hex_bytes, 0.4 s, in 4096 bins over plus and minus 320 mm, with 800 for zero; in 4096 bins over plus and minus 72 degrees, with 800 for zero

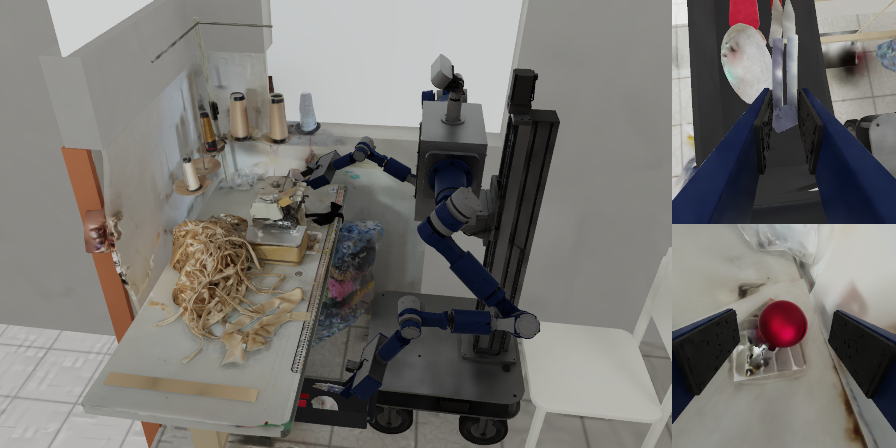R -138 1183 2037, -74 57 36, 30 -21 93, 68. L 30 1264 1059, -49 86 13, 26 0 97, 18. Camera 1232, 0 56 83, 100 0 0

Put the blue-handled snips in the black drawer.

7ED7FD8878008008003727C07FD885800800800FFF
